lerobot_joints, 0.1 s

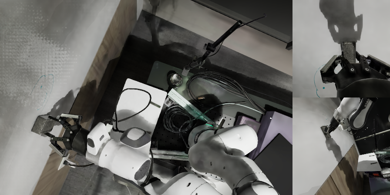R joints -44 -35 56 -153 -5 202 32, 573 140 504, 96 -1 -29, 1 100 -2, 50. Camera 305 -14 1545, 1 -4 -100, -93 -37 0
{"j1.pos": -44.3, "j2.pos": -35.2, "j3.pos": 56.1, "j4.pos": -152.7, "j5.pos": -5.2, "j6.pos": 202.4, "j7.pos": 32.1, "grip.pos": 57}

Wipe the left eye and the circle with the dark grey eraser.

{"j1.pos": -47.7, "j2.pos": -35.4, "j3.pos": 58.9, "j4.pos": -152.8, "j5.pos": -3.5, "j6.pos": 203.4, "j7.pos": 33.0, "grip.pos": 10}
